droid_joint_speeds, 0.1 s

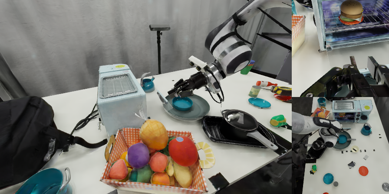R joints -20 53 22 -95 88 141 36, 739 121 130, 50 75 -43, 83 -56 1, 26. Camera 413 511 434, 68 -50 -53, -62 -79 -6

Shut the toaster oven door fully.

[0.04, 0.35, -0.04, 0.18, 0.11, 0.03, -0.24, 1.00]
